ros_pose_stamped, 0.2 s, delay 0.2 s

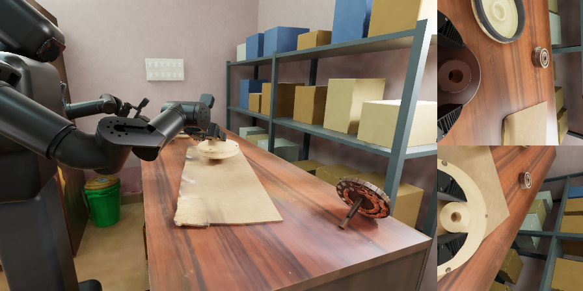R 644 94 110, 59 66 -46, 74 -67 -1, 44. L 455 528 57, 79 -21 -57, -25 -97 1, 78. Camera 313 -832 352, 33 91 -27, 94 -34 -1
right_pose: {position: {x: 0.6440, y: 0.0939, z: 0.1103}, orientation: {x: -0.783, y: -0.343, z: -0.473, w: 0.213}}
right_gripper: {position: 0.0443}
left_pose: {position: {x: 0.4546, y: 0.5278, z: 0.0569}, orientation: {x: 0.879, y: -0.112, z: 0.458, w: 0.062}}
left_gripper: {position: 0.0778}

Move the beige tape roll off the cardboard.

right_pose: {position: {x: 0.6338, y: 0.0407, z: 0.1063}, orientation: {x: -0.797, y: -0.323, z: -0.471, w: 0.197}}
right_gripper: {position: 0.0000}
left_pose: {position: {x: 0.4545, y: 0.5278, z: 0.0568}, orientation: {x: 0.880, y: -0.112, z: 0.458, w: 0.062}}
left_gripper: {position: 0.0782}
